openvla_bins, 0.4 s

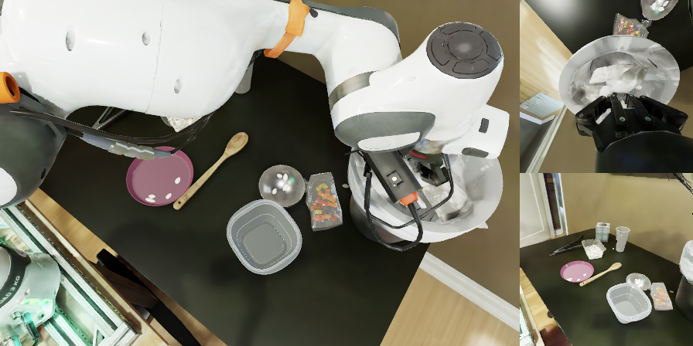R 295 -14 635, 28 31 91, -37 -84 40, 19. Camera 852, 0 -45 -89

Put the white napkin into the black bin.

128 149 170 127 127 129 0
